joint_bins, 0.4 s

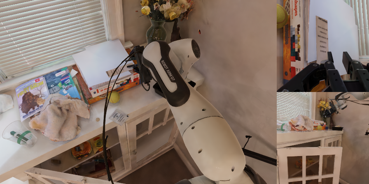R joints -38 41 4 -58 49 129 38, 793 -406 576, 79 22 -58, 62 -20 76, 24. Camera 307 4 1153, 45 -43 -78, -69 -72 1

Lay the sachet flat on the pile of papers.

128 108 128 101 118 120 59 228
